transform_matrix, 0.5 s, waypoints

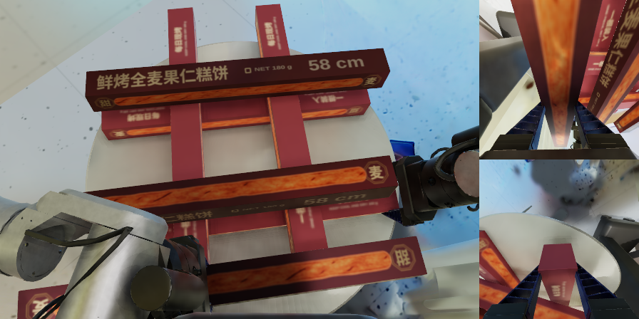R 379 -317 68, 13 21 -97, -98 -12 -16, 56. L 196 31 237, 3 -20 -98, 99 13 0, 52. Camera 146 -4 901, 36 -2 -93, -1 -100 2
right matrix: 0.152 -0.980 0.130 0.379 -0.969 -0.122 0.213 -0.317 -0.193 -0.158 -0.968 0.068; gripper: 0.056
left matrix: -0.126 0.992 0.026 0.196 0.972 0.128 -0.196 0.031 -0.197 0.000 -0.980 0.237; gripper: 0.052

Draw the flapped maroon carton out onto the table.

right matrix: 0.151 -0.980 0.129 0.379 -0.970 -0.122 0.212 -0.317 -0.192 -0.157 -0.969 0.068; gripper: 0.050
left matrix: -0.111 0.994 0.019 0.175 0.974 0.113 -0.196 -0.005 -0.197 -0.003 -0.980 0.186; gripper: 0.047
